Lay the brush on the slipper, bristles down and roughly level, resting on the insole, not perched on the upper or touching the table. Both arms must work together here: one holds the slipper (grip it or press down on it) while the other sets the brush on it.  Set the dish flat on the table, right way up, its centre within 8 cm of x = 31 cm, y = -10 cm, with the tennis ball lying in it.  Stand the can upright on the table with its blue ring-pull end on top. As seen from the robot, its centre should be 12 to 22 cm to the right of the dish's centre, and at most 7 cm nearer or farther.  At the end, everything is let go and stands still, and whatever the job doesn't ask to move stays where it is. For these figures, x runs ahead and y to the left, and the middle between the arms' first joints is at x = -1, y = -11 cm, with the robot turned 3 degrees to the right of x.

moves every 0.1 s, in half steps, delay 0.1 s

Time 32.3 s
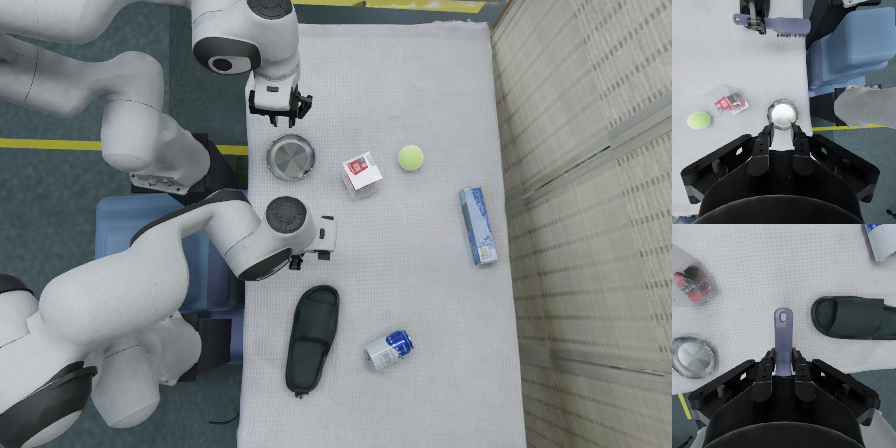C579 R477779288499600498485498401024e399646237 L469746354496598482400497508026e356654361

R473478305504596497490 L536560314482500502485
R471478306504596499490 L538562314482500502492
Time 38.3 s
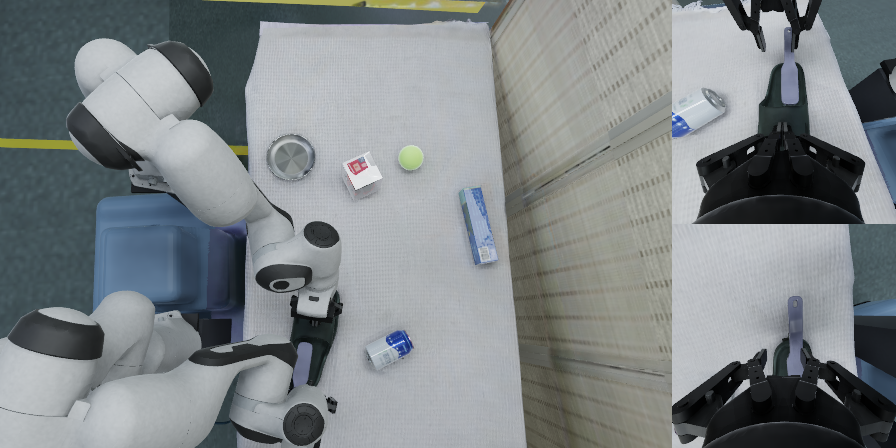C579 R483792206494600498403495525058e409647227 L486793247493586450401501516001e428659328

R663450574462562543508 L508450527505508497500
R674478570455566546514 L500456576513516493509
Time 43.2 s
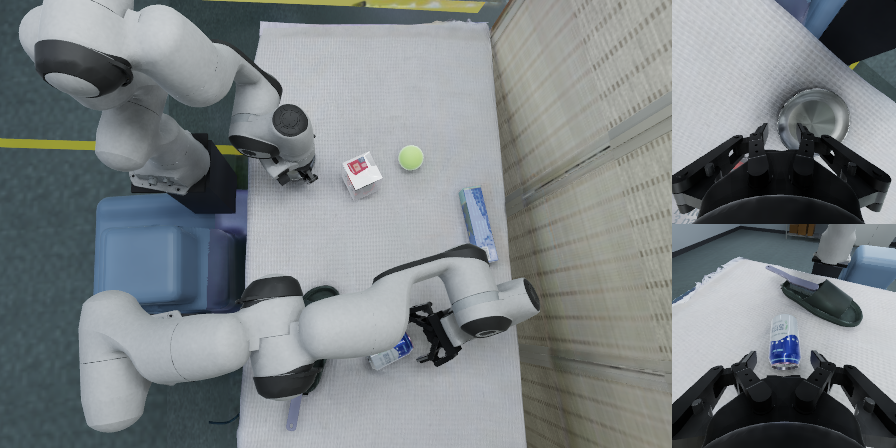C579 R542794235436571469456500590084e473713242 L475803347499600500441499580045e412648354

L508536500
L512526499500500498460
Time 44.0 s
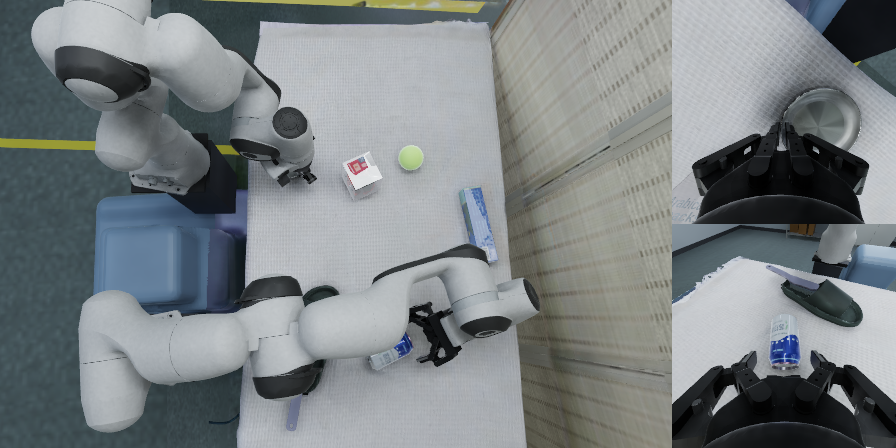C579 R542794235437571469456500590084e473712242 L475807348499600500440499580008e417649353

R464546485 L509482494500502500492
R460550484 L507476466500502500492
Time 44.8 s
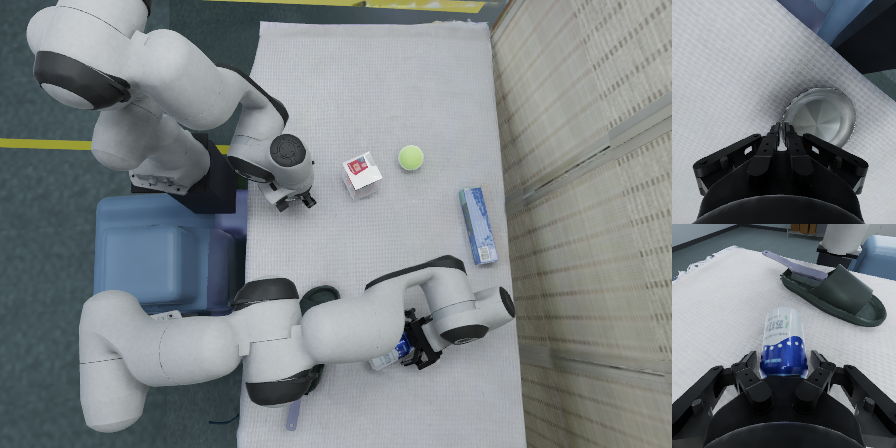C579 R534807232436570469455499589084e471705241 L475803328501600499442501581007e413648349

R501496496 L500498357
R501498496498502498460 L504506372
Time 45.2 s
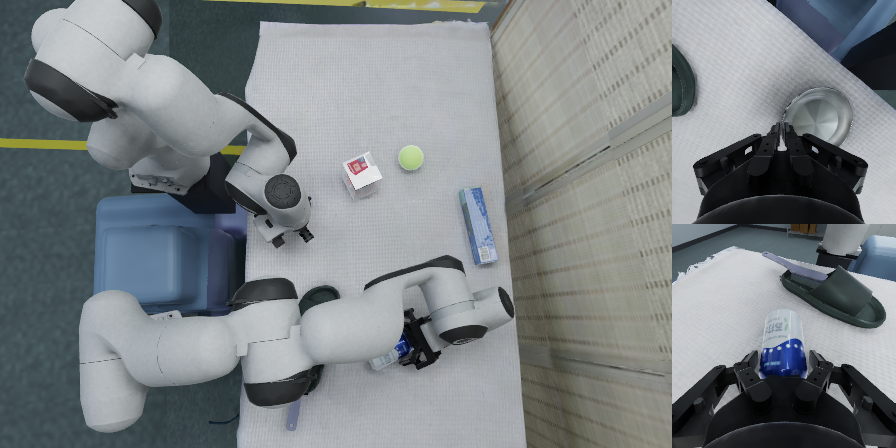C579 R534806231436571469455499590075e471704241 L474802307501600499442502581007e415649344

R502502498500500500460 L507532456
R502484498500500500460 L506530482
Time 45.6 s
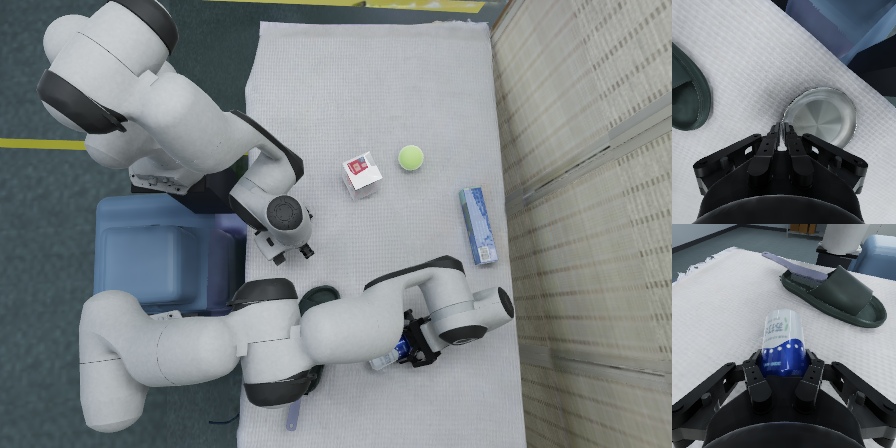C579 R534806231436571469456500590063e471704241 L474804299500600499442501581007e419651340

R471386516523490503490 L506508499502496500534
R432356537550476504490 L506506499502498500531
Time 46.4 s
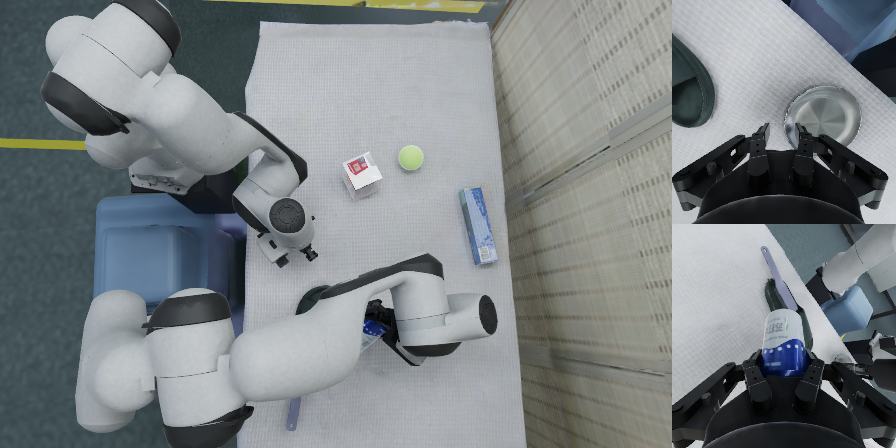C579 R514777247443582497429453553063e448666233 L476802299500600500440500580040e418651341

R311462581611436473490 L575344572500502502511
R323464582611436462490 L590354589498502502515
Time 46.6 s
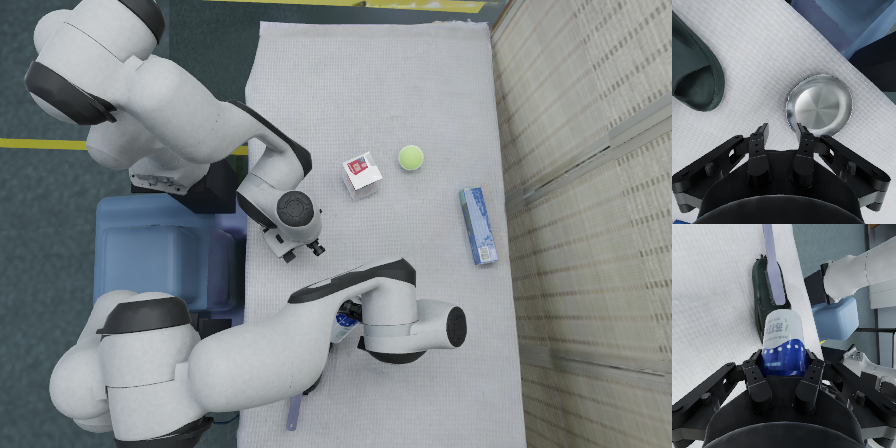C579 R500775254444582511421444525063e436658231 L482794302501600501440500580047e413649344

R334462584609438455490 L600372597498502502507
R348486583603440446490 L610408604496502503513
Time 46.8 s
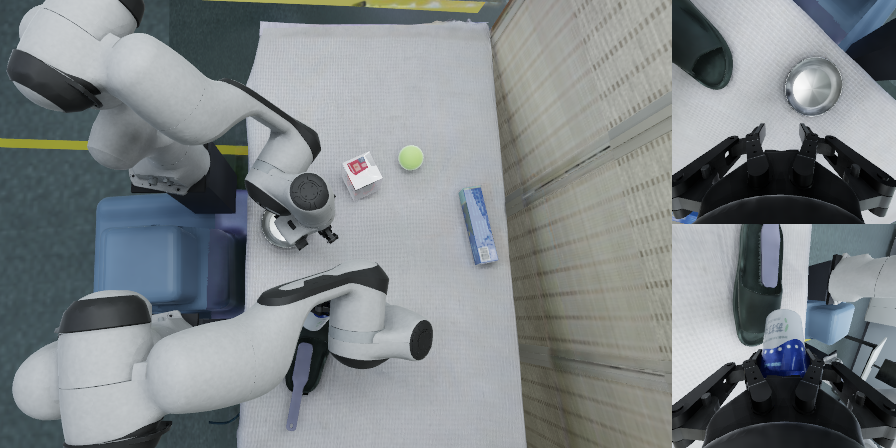C579 R486774260447581525416446496063e425652232 L490783309502600502440500580056e408647348

R394494559576460453490 L572448571497504505508
R404514559572462452490 L578468571497504507505
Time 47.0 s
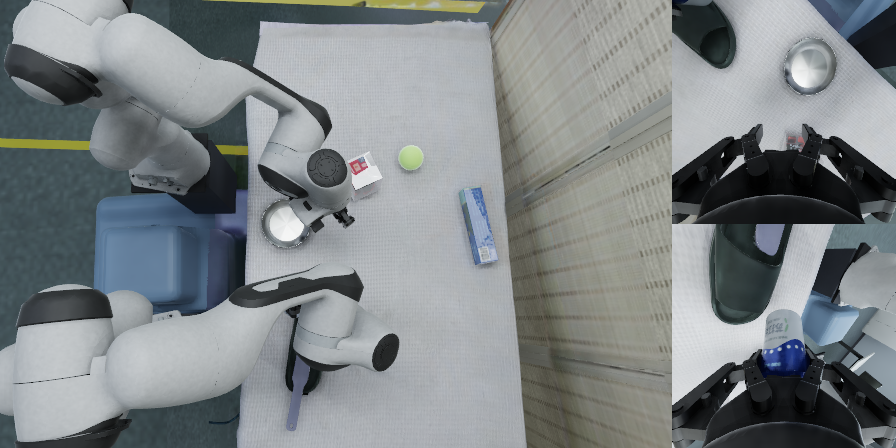C579 R475774266450578538414458472063e414648233 L499776317503600501439501579064e406647350

R442508545553474462490 L547486539498506509500
R453528549552476465490 L572486552497506507508
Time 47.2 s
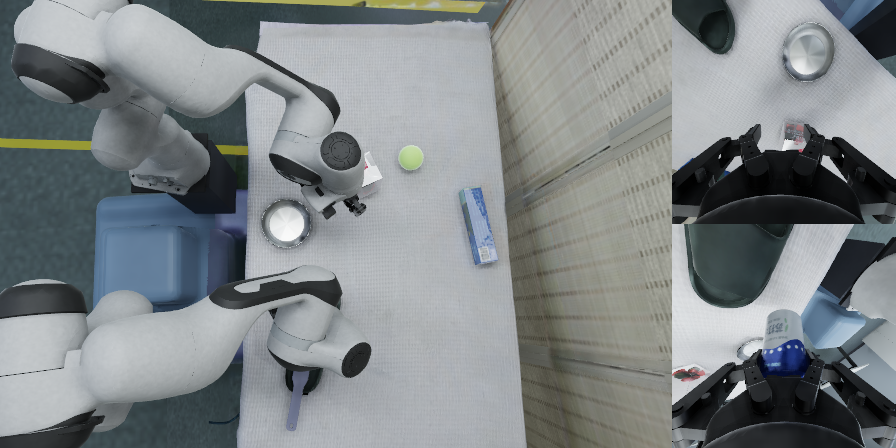C579 R466777269453576545413471459063e408647235 L505773322503600501439501579066e408647351

R458544554549476463490 L596482570497504507508
R477546548541484471490 L621478591497504507512
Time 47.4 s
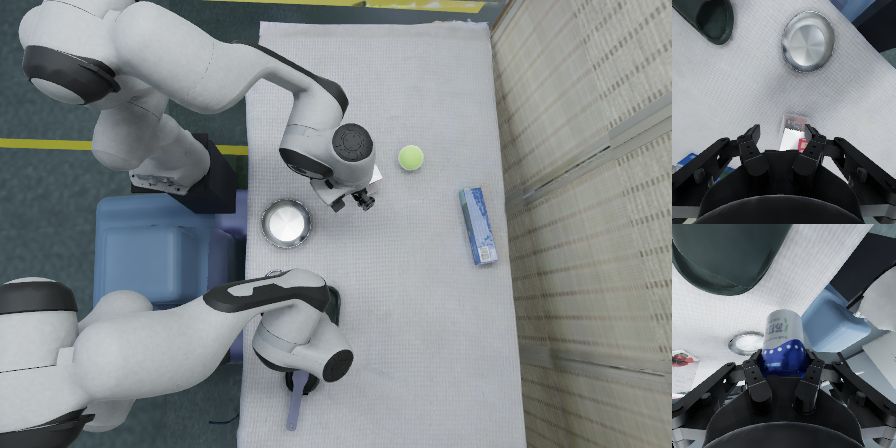C579 R461780271456574550415483451063e406646235 L510772326503600501439501580072e411648351

R494542538528490480490 L636478604497504507507
R514522530518496488490 L640502603495504507508
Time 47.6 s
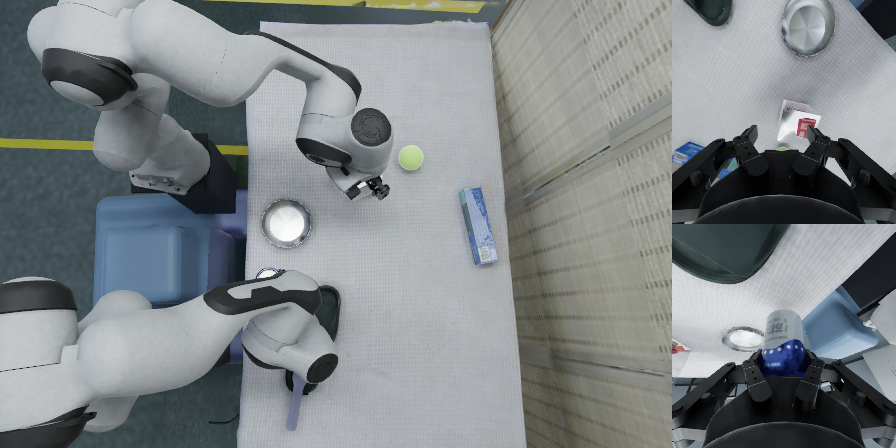C579 R456785273458573554416492446063e406646235 L519770334503600502439500579079e416649352

R531504528514498491490 L641526597495504507500
R537492529513500493490 L632568583493506508500
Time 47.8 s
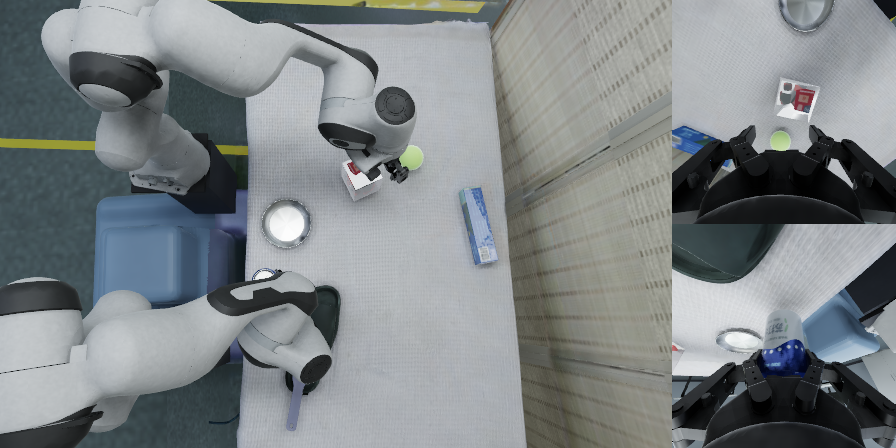C579 R454788273459573555417494445063e408647235 L529770344503600503439500579083e423651352

R537488531513500493490 L623598570493506508500
R537486531513502495490 L596616547493506508500
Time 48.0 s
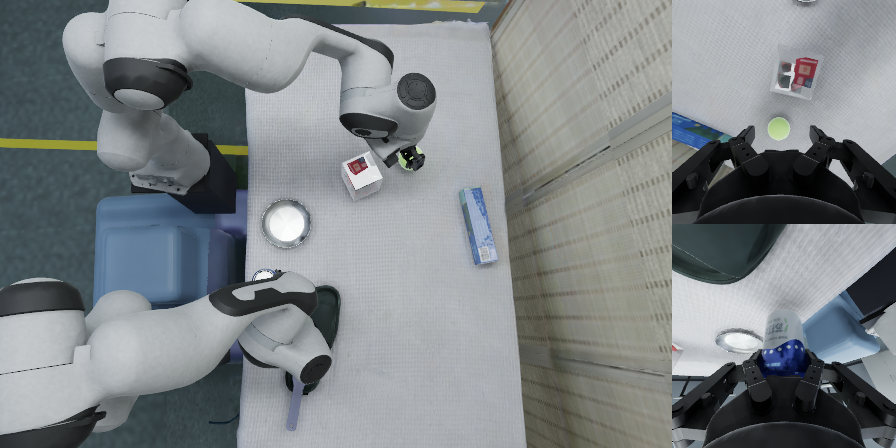C579 R454788272459573555417495444063e408647235 L538774352502600503439499579084e432656353

R535486531511502496490 L576620529493504506500
R532488526509502496490 L551594508492504502500
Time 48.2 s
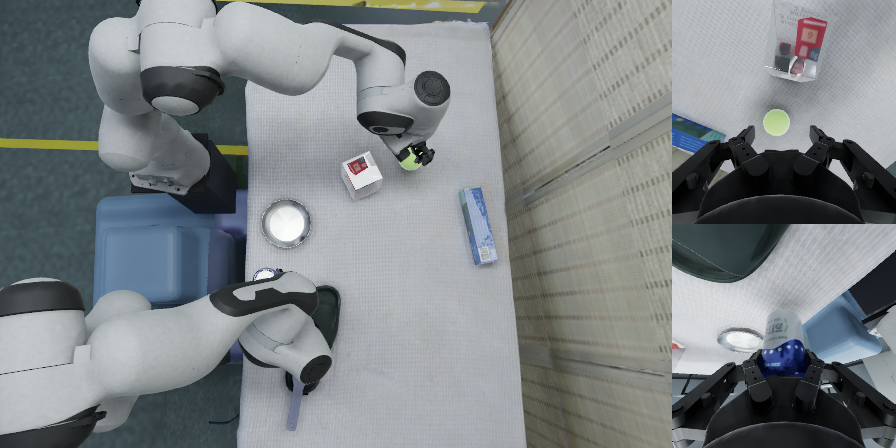C579 R455788274460572556417497444063e408647235 L544783357500600504440497580084e441661353

R522492518508500498490 L533564493492504500500
R512496508 L522528487491504498500
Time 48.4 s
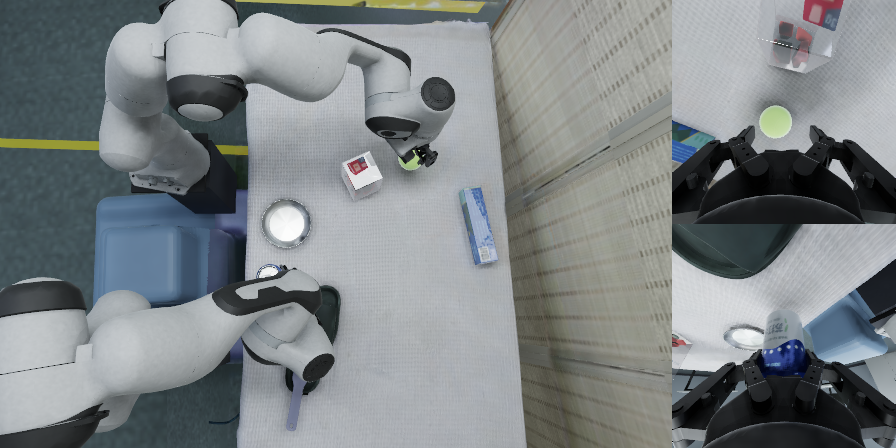C579 R458787276461572557417499444063e409647235 L547792359499600504440496580084e447667353

L515500485491504498500
L511488485491502498500
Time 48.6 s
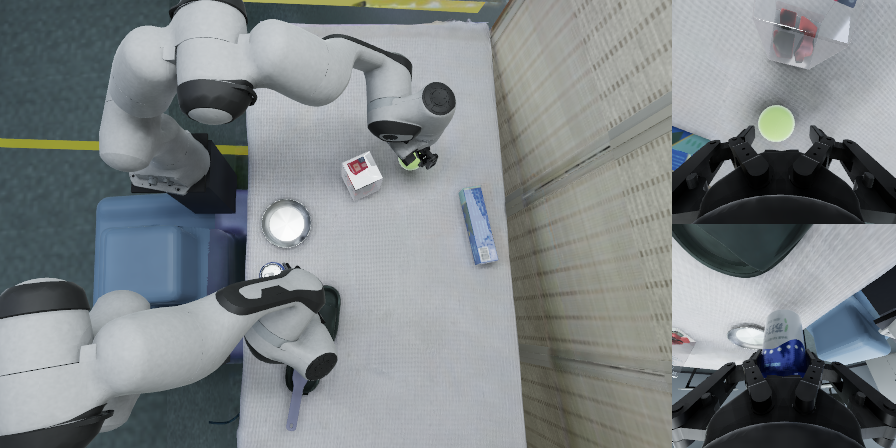C579 R459787277461572558417500444063e410647235 L548796359499600504440496580084e450669353

R496496499 L509484484489502498500
R494494501 L505486485490502500500
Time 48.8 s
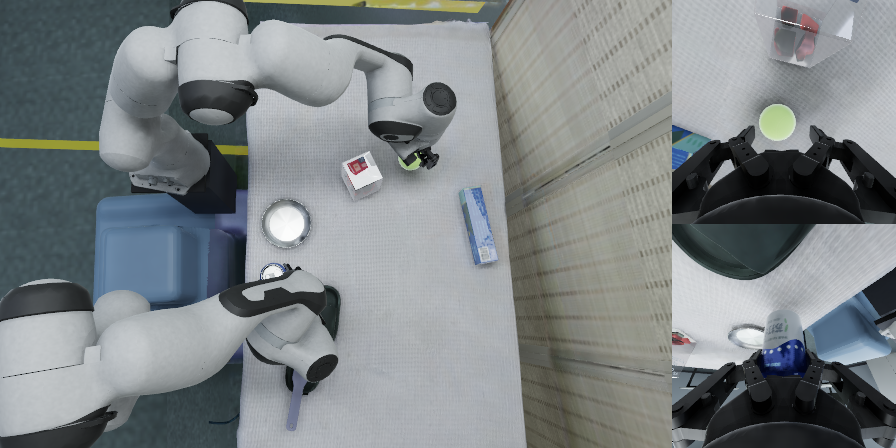C579 R459787276461571559417500445063e411647235 L549796359499600504440496580084e450669353

R496494501 L503488485490502500500
R498494500 L499490488492502500500
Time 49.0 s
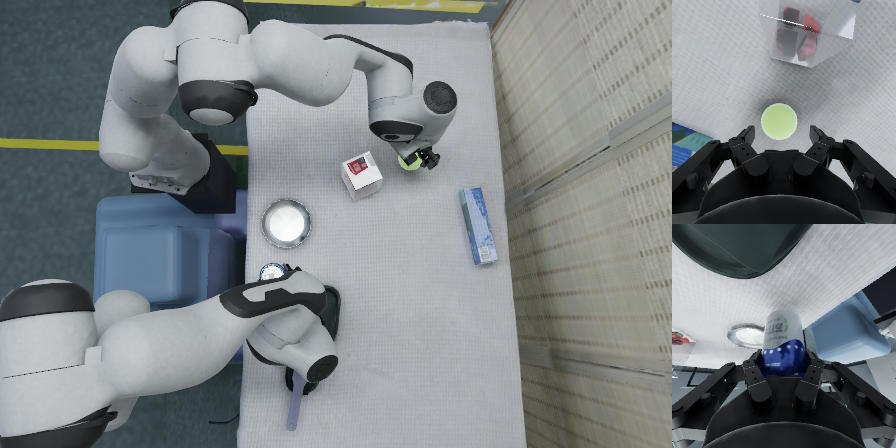C579 R459787276461571559417500445063e411647235 L550795358500600503440498580084e450669353

R498496498 L496492493
R500496498 L495494497
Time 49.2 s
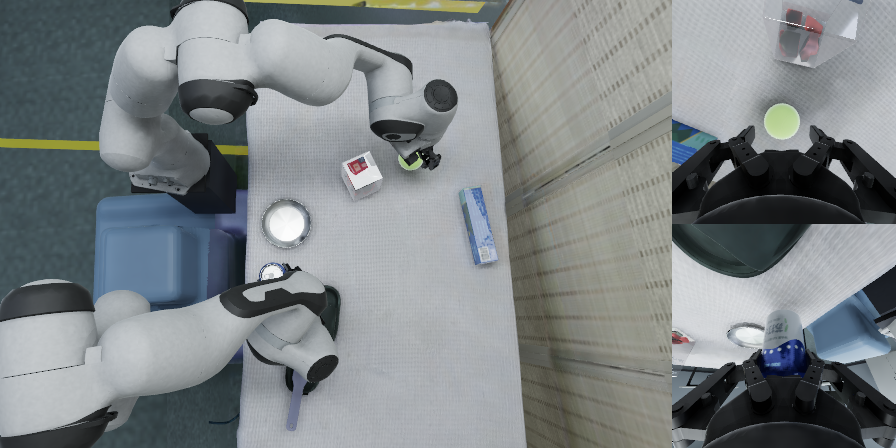C579 R459787276460570559417500444063e411647235 L550795357500600501440500580084e450669353

L496494499
L494494499
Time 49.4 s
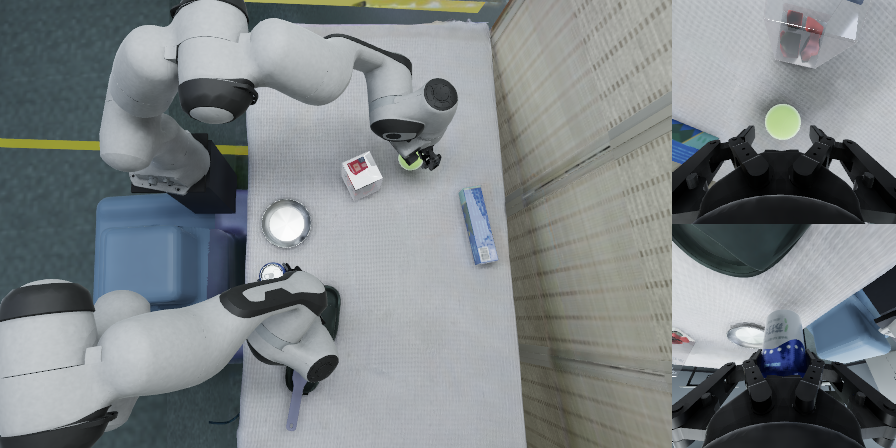C579 R459787277460570559417500444063e411647235 L550795357500600500441500580084e450669354

L494494499
L496496499
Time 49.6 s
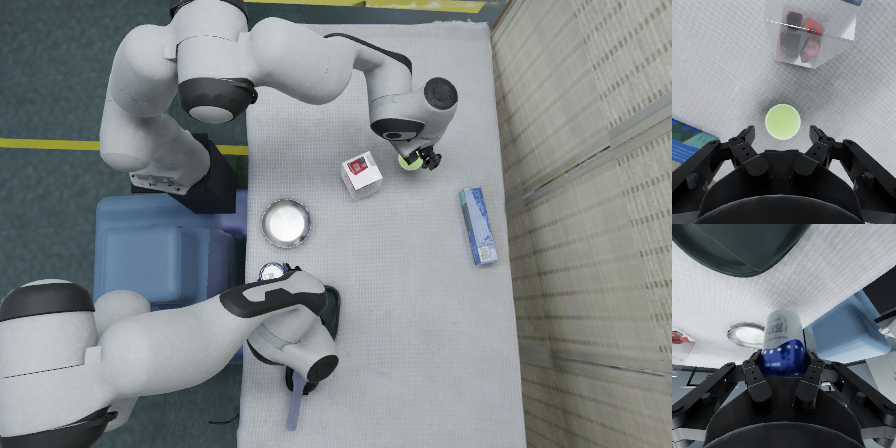C579 R459787277461570559417500444063e411647235 L550794357500600499441501580084e450669354

L496498499
hold
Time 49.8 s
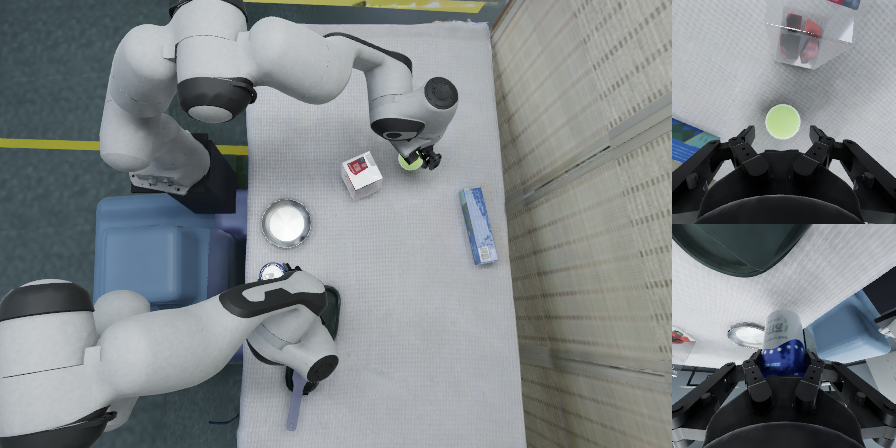C579 R459787277461570559417500444063e411647235 L550794357500600499441501581084e450669354

L496502501
R496500499
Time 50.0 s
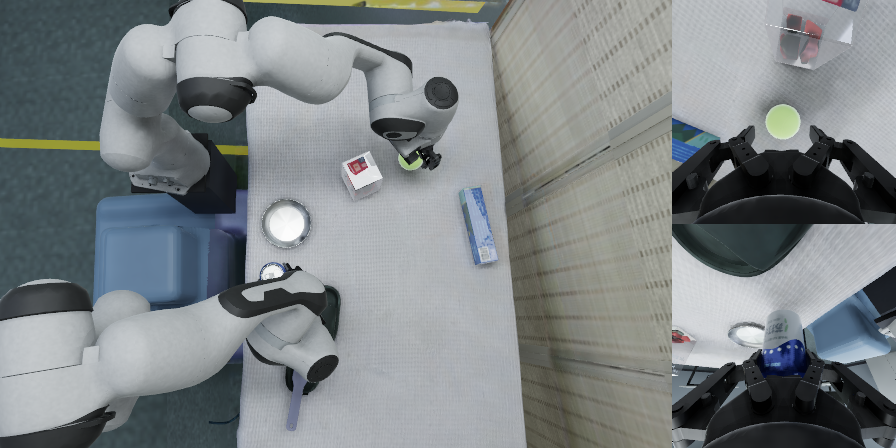C579 R459786277461570559417501444063e411647235 L550794357500600499441501581084e449669354

R496502499
R495502497
R495502497
R496502499
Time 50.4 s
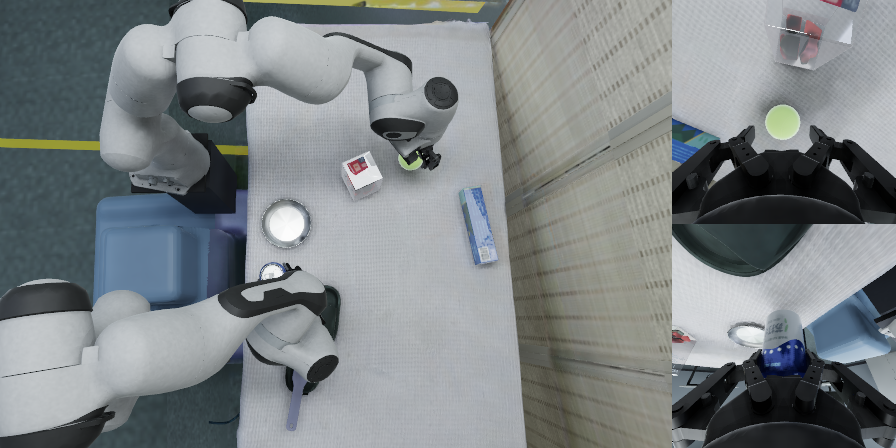C579 R459786277461570559417501444063e411647235 L550794357500600499441500581084e449669354

hold
hold
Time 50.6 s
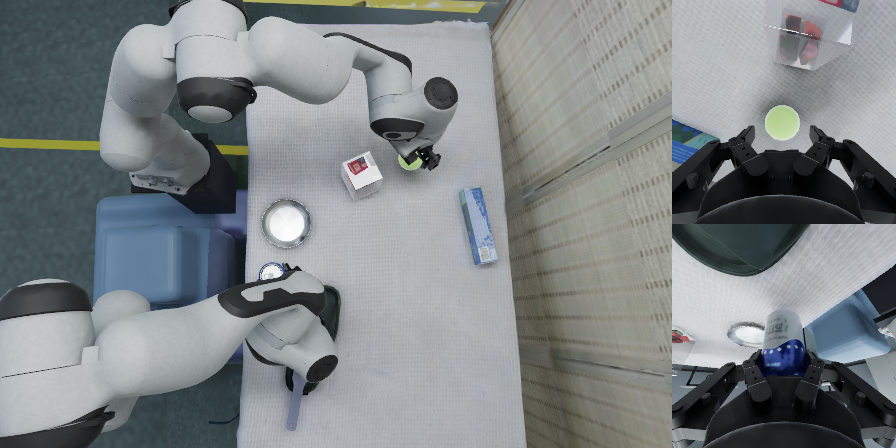C579 R459786276461570559417500444063e411647235 L550794357500600499441500581084e449669354

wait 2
R502520500 L502514500
R502538502 L502528500
R502550502 L504550501
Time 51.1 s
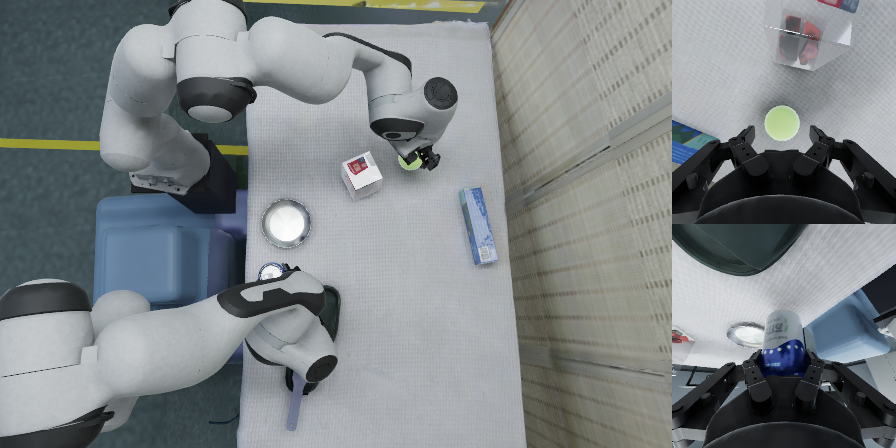C579 R459787276461570559417500444063e411647235 L549794357499600499441500581084e449669354

R505560503 L508570500
R505552505 L510574500
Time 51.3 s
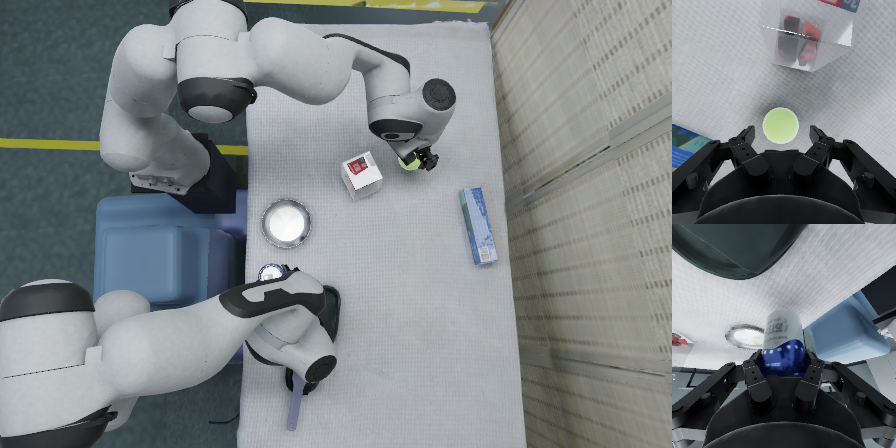C579 R458789276461571559417499445063e412648234 L548796357499600499441500580084e450669354

R508540509 L512570499
R510526510504500497522 L514550499
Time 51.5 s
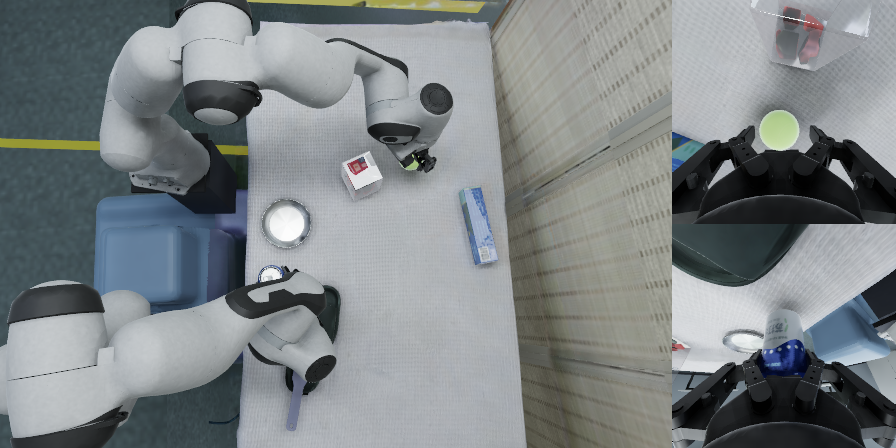C579 R457791275460571558417498445063e415648234 L548801357499600500441499580084e452671354

R515518511504500497522 L516530499
R515514513503500495522 L518516498
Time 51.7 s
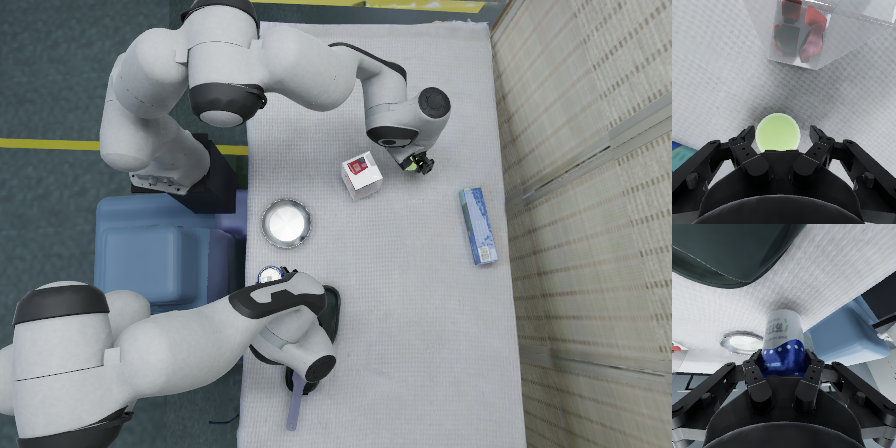C579 R457792275460571558417498445066e416649234 L548804357499600500441499581084e453672354

R515516511503500495515 L520510498
R515504501502498498506 L518510496500500498460
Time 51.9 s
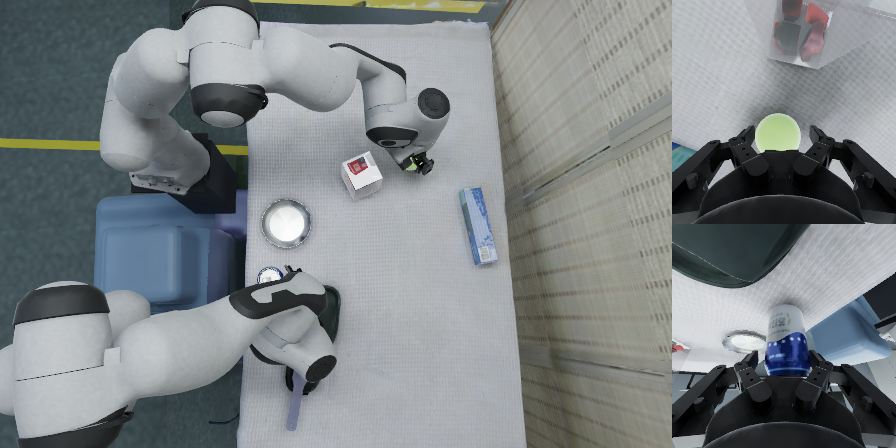C579 R458792276460571559416499445082e416649234 L548805357499600500441500580084e454673354

R517494492 L514510497500500500460
R529464471 L510510498500500500460
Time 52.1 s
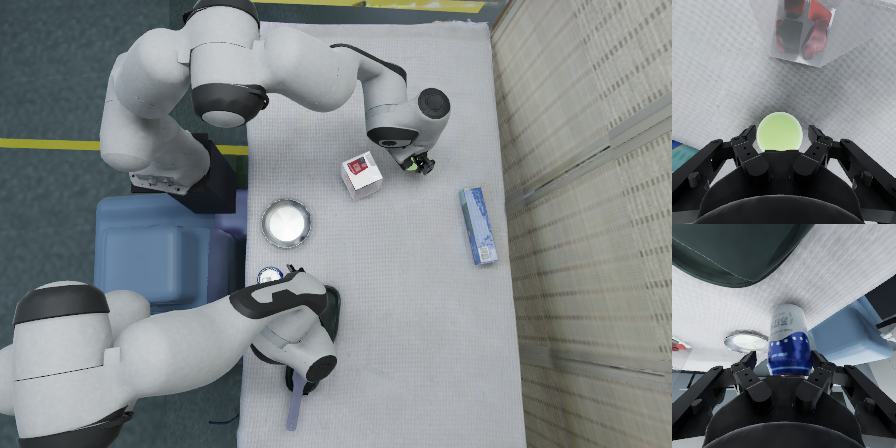C579 R459791276461571559416499445085e416649234 L549805357500600500441500580076e454673354

R536434449 L506506501500500500460
R545404431 L504488501500500500460
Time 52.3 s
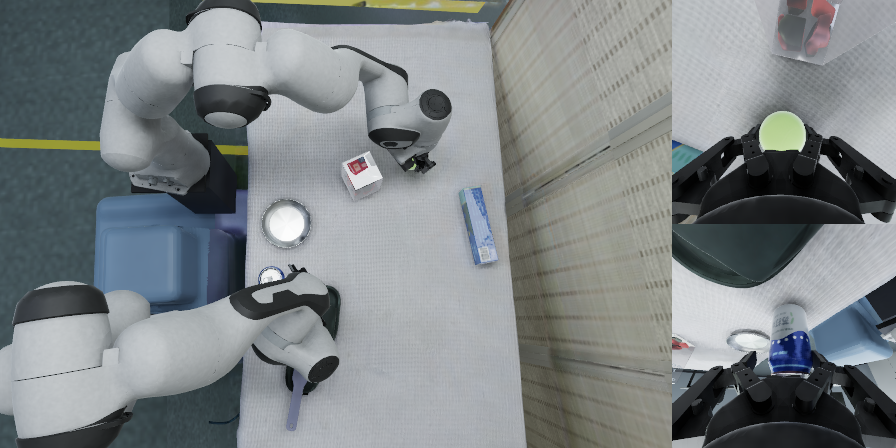C579 R460790275461570559417500444085e415648234 L550806357500600500441500580060e455674354

R551386420 L500470502500500500460
R538380431 L487430495500500500460
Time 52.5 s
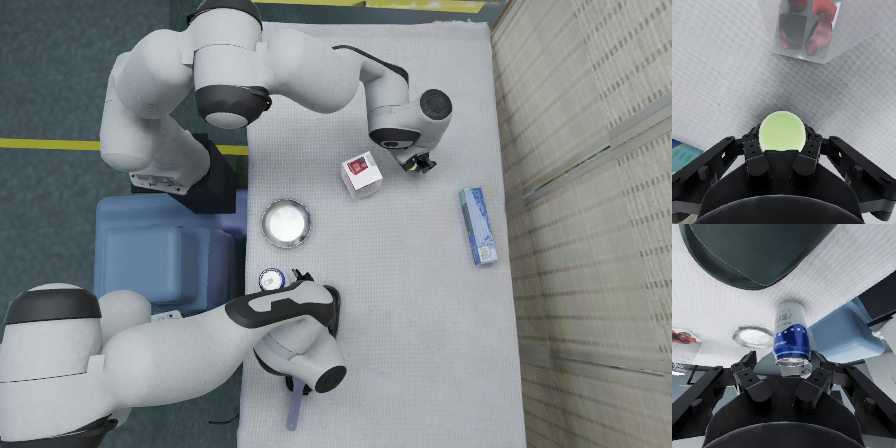C579 R464783271461570560417501444085e411647233 L550806357500600500441500580059e455674354

R525384446 L471392488500500502460
R511412463 L439352474
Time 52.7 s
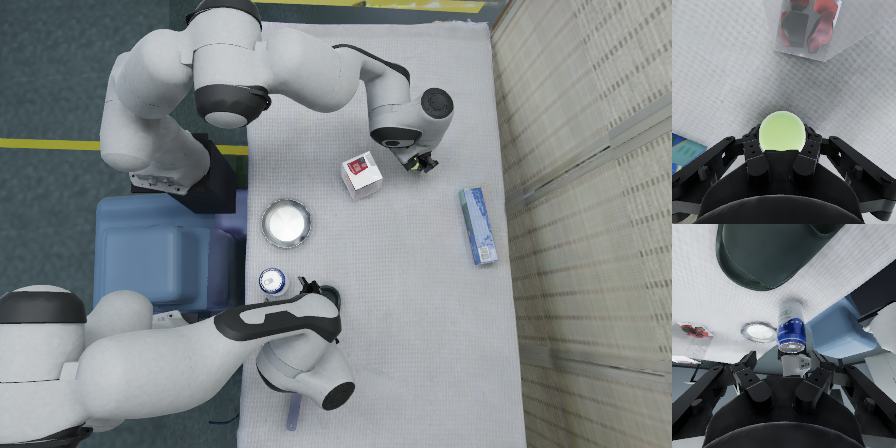C579 R468774266462570560417502445085e406646233 L551803357501600499441501580059e454673354

R501436475495500503500 L411328464
R494468483495500503500 L378326452
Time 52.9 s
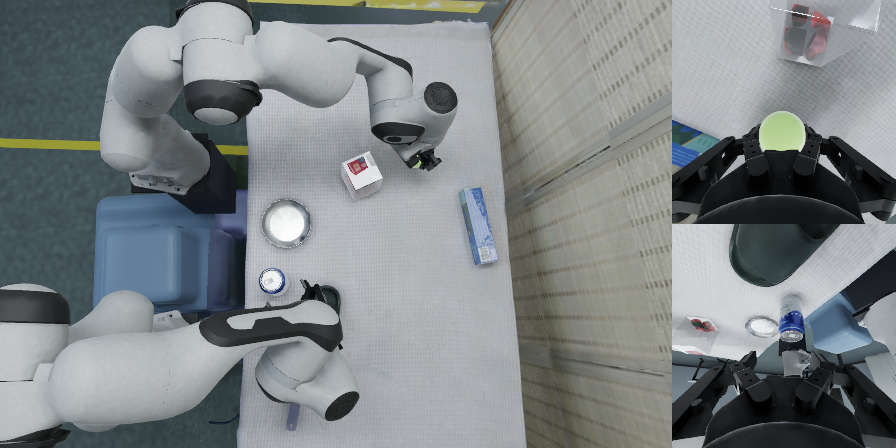C579 R469766264462570560417503445085e401646233 L551794355501600498441502581059e450669354

R492490483495500505500 L354336447
R492502483495498505500 L328366440505500503490
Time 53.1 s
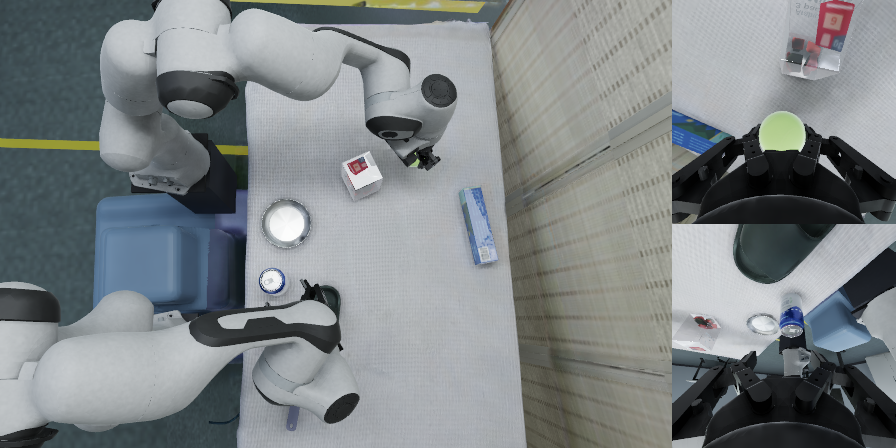C579 R470763264463571560416503445085e398645234 L546782351501600497441503581059e441662353

R492506483495498505500 L311394440507500503490
R493506485497498505500 L296430435507500503490
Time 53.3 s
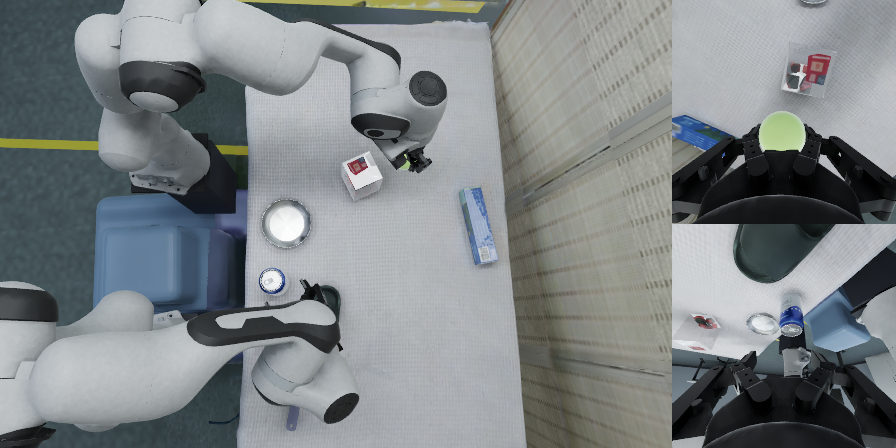C579 R469763264463571560417503445085e397645234 L538772345501600497441504581059e431655353

R495506485497500505500 L288456434507500505490
R495506487 L286472435509498502490
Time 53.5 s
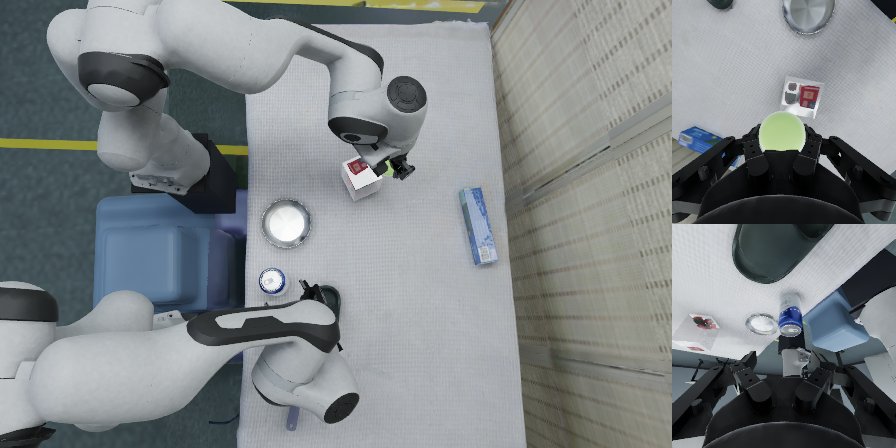C579 R469763264462571559417502445085e397645234 L527767339501600496441503581059e420650353

R498504490 L286480437509498502490
R499504496 L291492438508498500490
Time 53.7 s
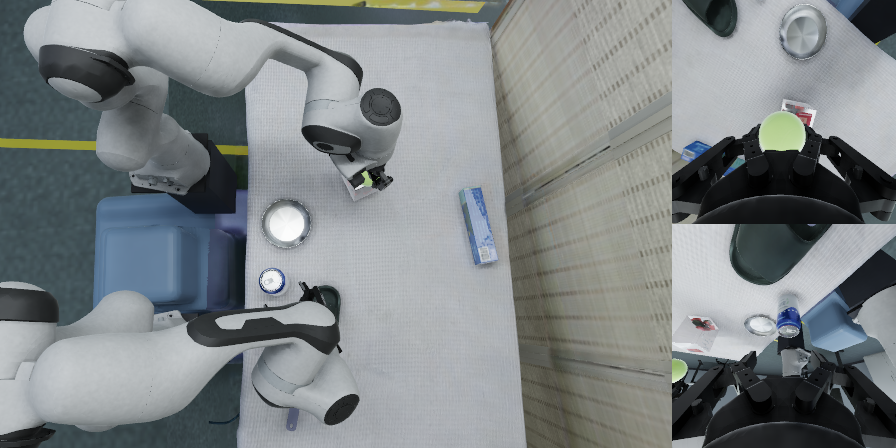C579 R469763263462571559417501445085e397645234 L514765332499600497441502581059e410647353

L295504441508498498490
L309538446505498497490
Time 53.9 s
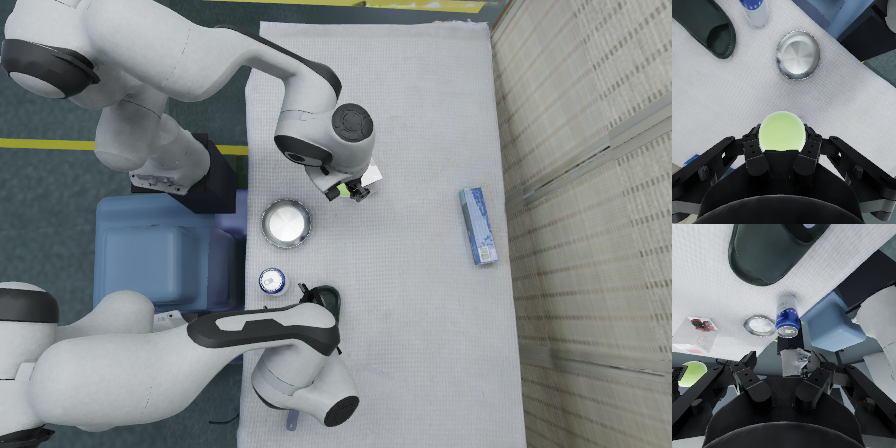C579 R469763262461571559417500445085e398645233 L501765325498600498441501581059e401646353

L324570449505498495490
L346606459
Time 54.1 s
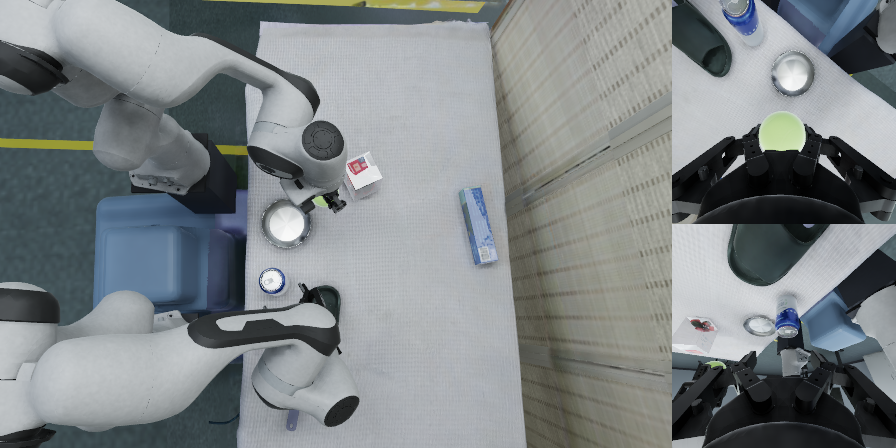C579 R468763262461571559416500445085e398645233 L489767320498600499442500581059e393645354

L362630466
L389632476
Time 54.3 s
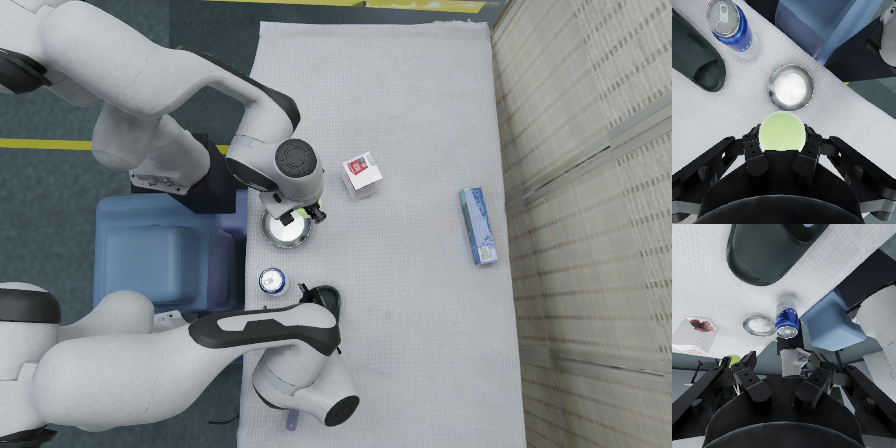C579 R468763262461571559416500445085e398645233 L479774315500600500442500582059e389645354

L408626483
L439598490
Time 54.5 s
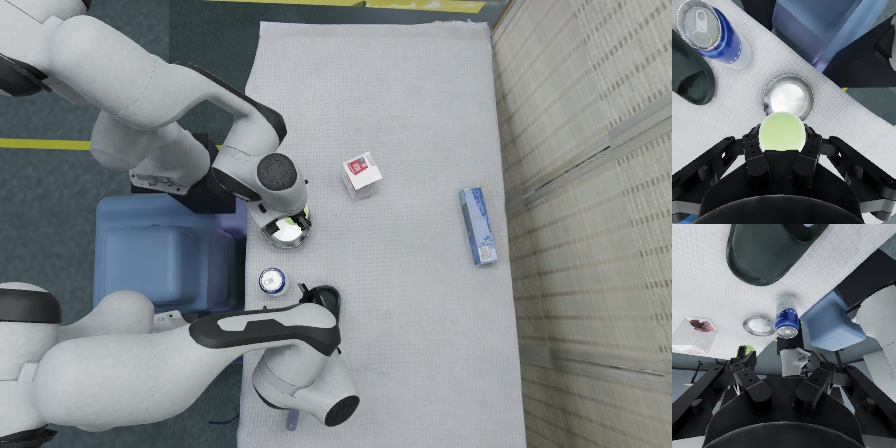C579 R468764262461571559416500445085e398645233 L471784313501600500442500582059e392645352

L460576496
L476544501
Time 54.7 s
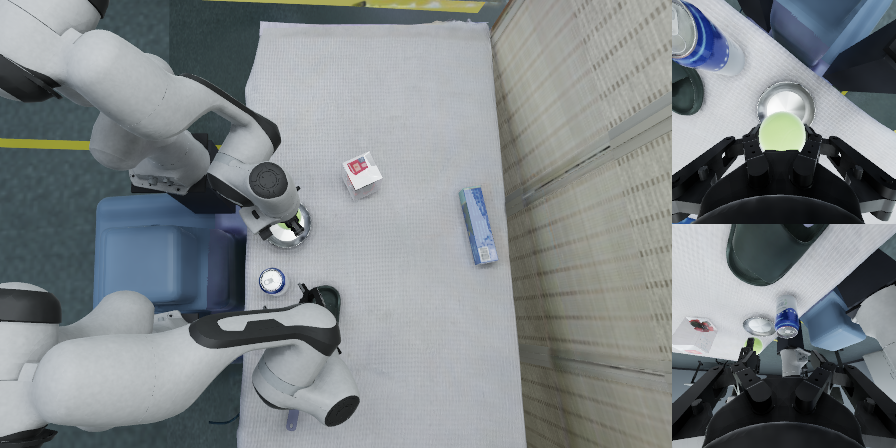C579 R468763262461571559416500445085e398645233 L468791312500600500442500581059e397646350

L482524504
L485510507
